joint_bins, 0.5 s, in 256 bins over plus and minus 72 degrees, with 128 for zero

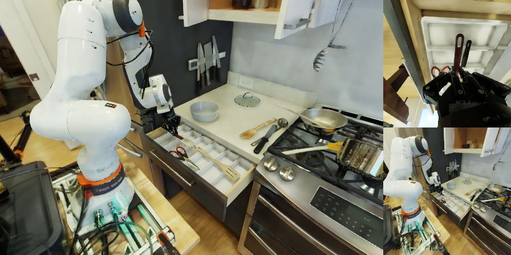R joints 43 33 -12 -131 -22 159 140, 440 232 -33, 9 -22 -97, 99 8 7, 18. Camera -47 -517 627, 52 63 -58, 76 -65 -3

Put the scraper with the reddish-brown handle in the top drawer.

128 138 128 133 128 134 130 1
